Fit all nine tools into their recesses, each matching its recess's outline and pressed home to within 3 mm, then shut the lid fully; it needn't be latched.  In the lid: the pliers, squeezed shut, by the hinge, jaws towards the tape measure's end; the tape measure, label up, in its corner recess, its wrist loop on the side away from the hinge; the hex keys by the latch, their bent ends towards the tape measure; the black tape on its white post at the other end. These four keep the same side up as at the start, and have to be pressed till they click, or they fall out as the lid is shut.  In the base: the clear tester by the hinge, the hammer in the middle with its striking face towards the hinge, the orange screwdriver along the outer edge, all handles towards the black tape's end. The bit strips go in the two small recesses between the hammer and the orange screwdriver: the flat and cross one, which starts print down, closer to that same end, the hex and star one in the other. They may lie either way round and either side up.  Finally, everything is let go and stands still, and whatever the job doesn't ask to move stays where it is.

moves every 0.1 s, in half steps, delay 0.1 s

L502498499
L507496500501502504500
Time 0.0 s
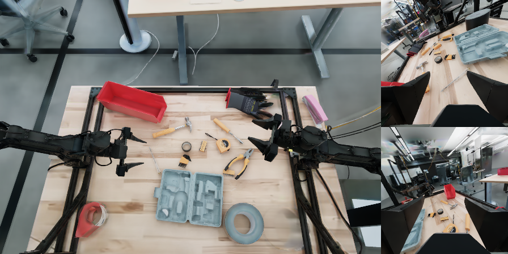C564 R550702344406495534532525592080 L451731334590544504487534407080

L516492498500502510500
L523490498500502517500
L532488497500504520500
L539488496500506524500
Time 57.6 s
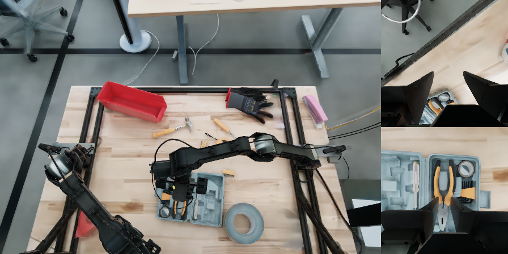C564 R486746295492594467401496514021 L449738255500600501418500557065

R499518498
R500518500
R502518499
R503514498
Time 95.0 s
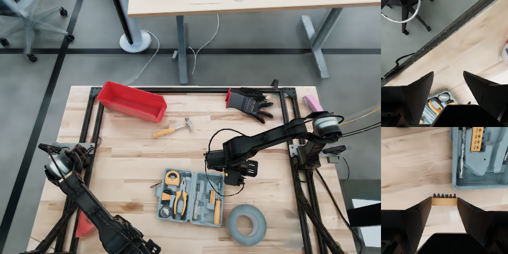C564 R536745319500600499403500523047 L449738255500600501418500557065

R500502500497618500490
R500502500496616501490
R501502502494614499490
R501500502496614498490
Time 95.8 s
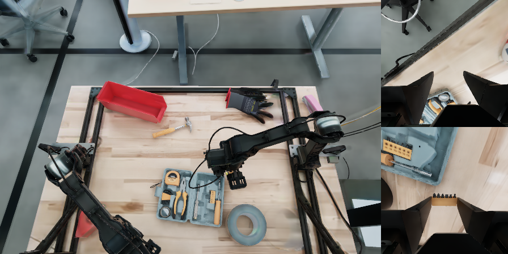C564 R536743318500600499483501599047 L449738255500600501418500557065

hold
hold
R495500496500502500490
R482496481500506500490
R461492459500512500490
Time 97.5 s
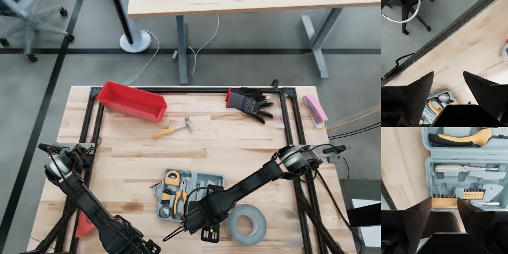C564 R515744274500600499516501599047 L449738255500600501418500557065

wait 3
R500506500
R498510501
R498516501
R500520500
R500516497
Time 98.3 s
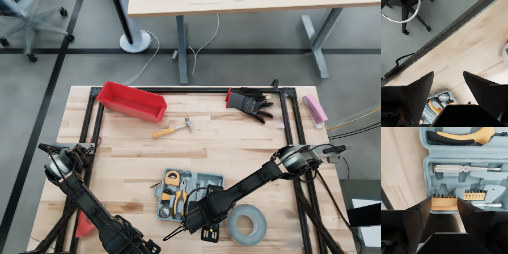C564 R515746275500600499516501599047 L449738255500600501418500557065

R502514499
R500510500
R500508500
R498504501501500502514
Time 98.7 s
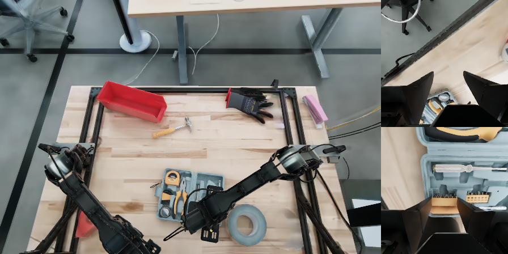C564 R515749275500600499516501599047 L449738255500600501418500557065

R499502498501500502505
hold
hold
R500498500
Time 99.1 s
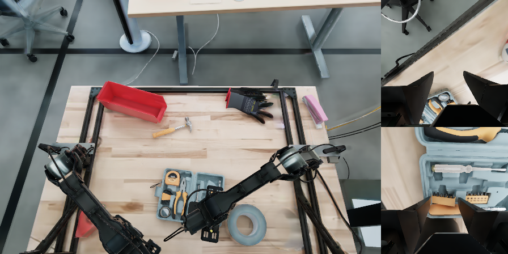C564 R515749275500600500516500599052 L449738255500600501418500557065

R502492499
R500492497500498500469
R498492494500500500469
R499496491500500500480
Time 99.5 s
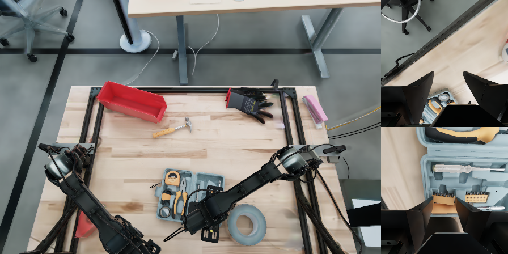C564 R515748275500600500516500599033 L449738255500600501418500557065

R499500488500500500495
R500506493
R500512497
R500516497
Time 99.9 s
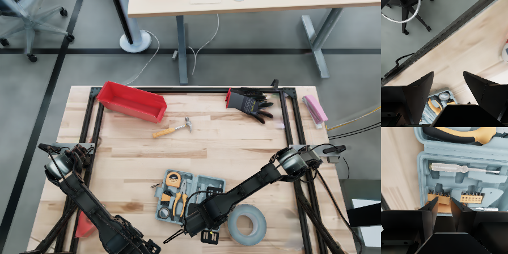C564 R515748274500600501515499599021 L449738255500600501418500557065

R500518497
R502518496
R502518499
R500516497
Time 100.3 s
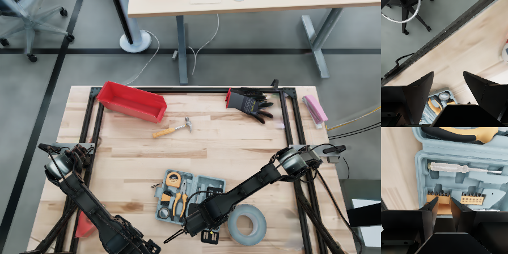C564 R515749274499600500515500599021 L449738255500600501418500557065

R502516499
R503496498
R504480499
R504466499499500498504
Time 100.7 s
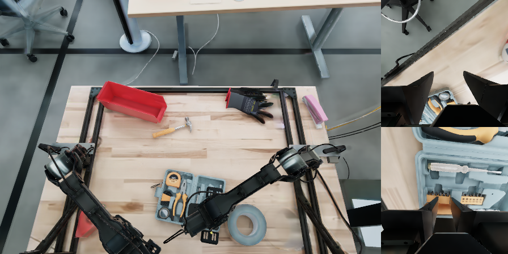C564 R515749274499600501516500599021 L449738255500600501418500557065

R503452498
R502468499
R500488500
hold
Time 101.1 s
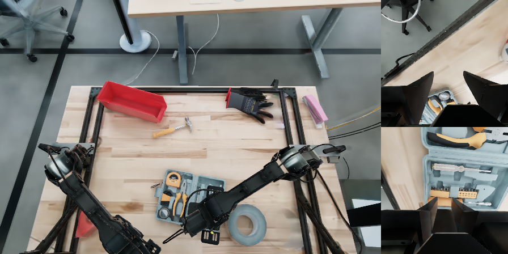C564 R515743273500600500515500599024 L449738255500600501418500557065

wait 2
R496500505
R488500514498496501500
R475498528498494501500
R462498542497492502500
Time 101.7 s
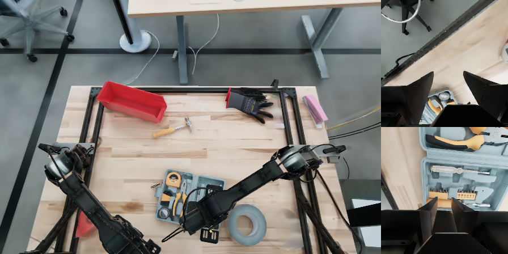C564 R513743275499600499515501599024 L449738255500600501418500557065

R453498558495488504500
R448500572494486505500
R442500587495484506500
R439498600494482509500
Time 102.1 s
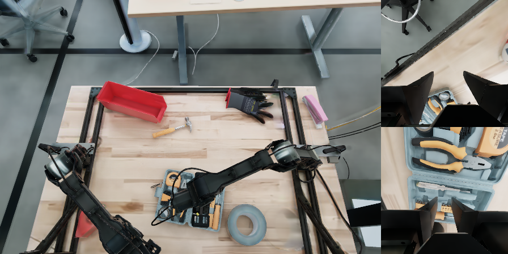C564 R504743287497600495507505600024 L449738255500600501418500557065

R440496612494482509500
R445498621495480511500
R450498632498480514500
R457496639499480516500
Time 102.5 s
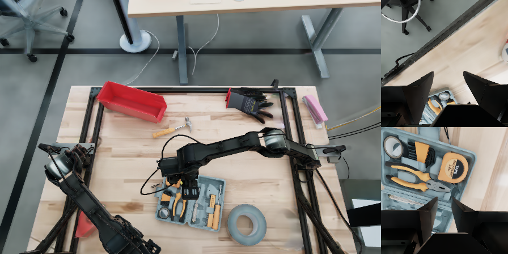C564 R492743310492599490494510599024 L449738255500600501418500557065

R464496642501480514500
R474496642502480516500
R483494641504480516500
R492496636506482515500
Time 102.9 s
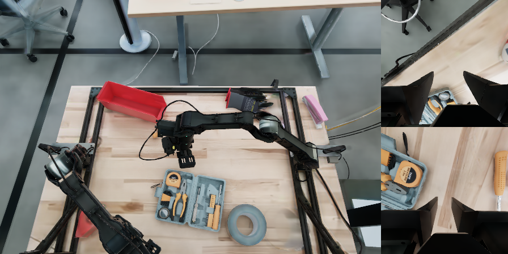C564 R486742338483598487479509597024 L449738255500600501418500557065

R500496626505484514500
R505496613507486513500
R507494599505488511500
R507496579506490508500
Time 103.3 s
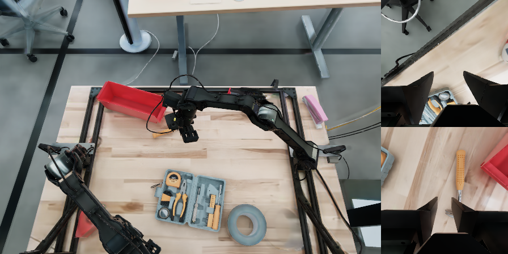C564 R486742363475596488468504595024 L449738255500600501418500557065

R507496557505492506500
R506498533504496505500
R501498512
hold
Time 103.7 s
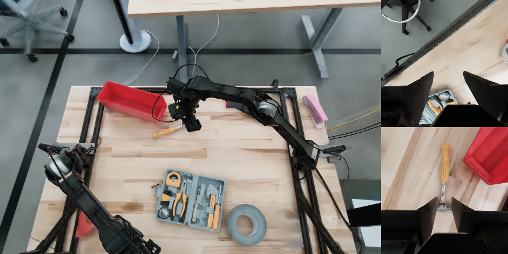C564 R487742373471595489464500593024 L449738255500600501418500557065

hold
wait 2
R496502495500506500500
R496506491500512500500
R497518492500508500500
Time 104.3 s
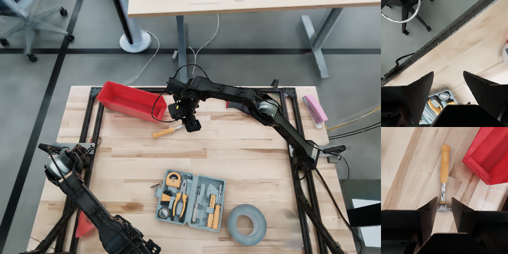C564 R486742372471595489466500594024 L449738255500600501418500557065

R499530498
R500528503
R498528501
R500530500
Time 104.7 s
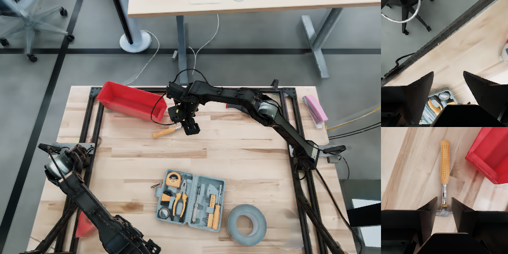C564 R486746371470595490468500595024 L449738255500600501418500557065

R501528502
R500522500
R501516502
R500512500
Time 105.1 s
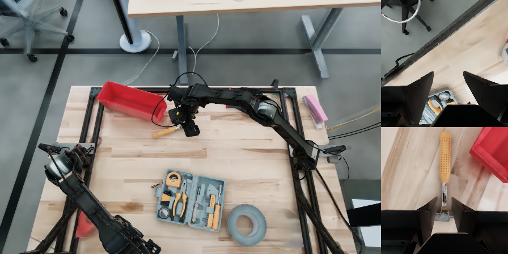C564 R486751372470595490469500595024 L449738255500600501418500557065

R502512499
R500506500499500498476
R501506502499502498476
R501502502500502500487
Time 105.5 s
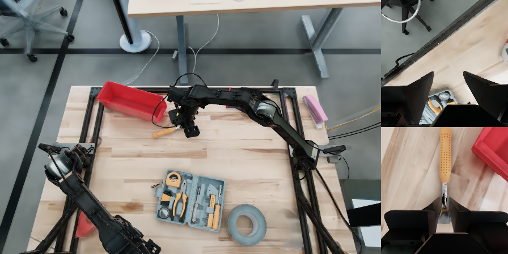C564 R486752372471595490469500595011 L449738255500600501418500557065

R503502500500500500492
R502498499500500500492
R502494499500500500492
R502458499
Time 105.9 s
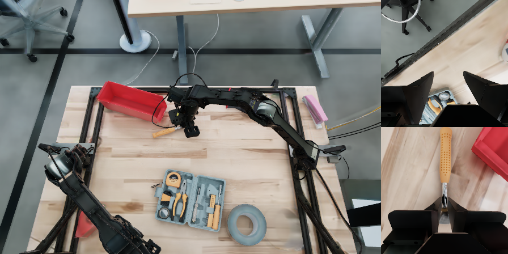C564 R486752371471595490469500595009 L449738255500600501418500557065

R503420500
R501436502
R501476502
hold
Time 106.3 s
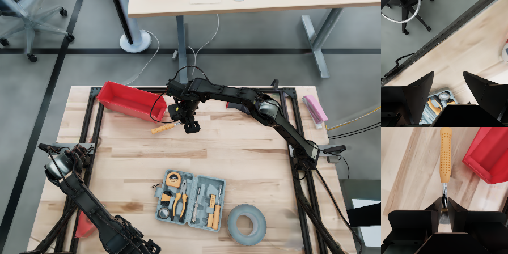C564 R486742371471595490469500595009 L449738255500600501418500557065

hold
hold
hold
R499498481500492500492
R499500430502474499492
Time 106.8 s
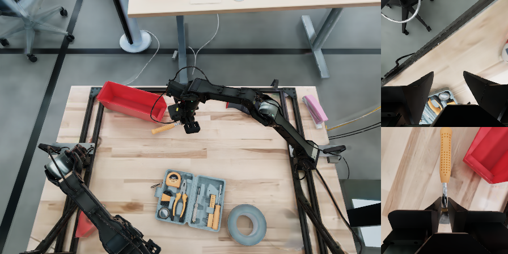C564 R486743371471595490469500595009 L449738255500600501418500557065

R502498366502450499492
R516502311502430499492
R539502284502418499492
R566508280502412499492
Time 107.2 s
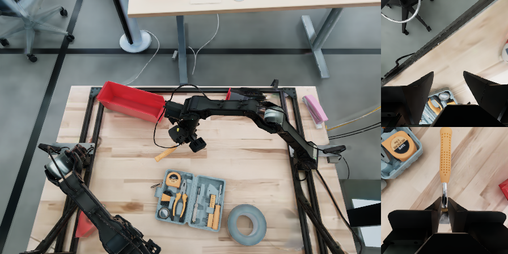C564 R489742343477595481436500577009 L449738255500600501418500557065

R586508295502412499492
R595508331500422500492
R585508375498440501492
R556504427498462501492
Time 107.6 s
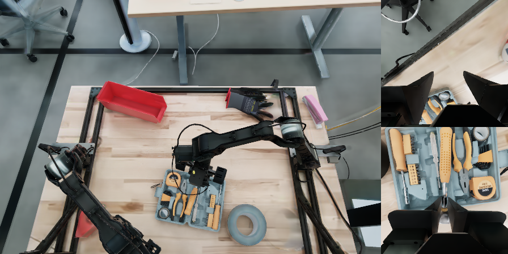C564 R506743306491595471405501530009 L449738255500600501418500557065

R525502472500486500492
R503500498
R501500502
hold
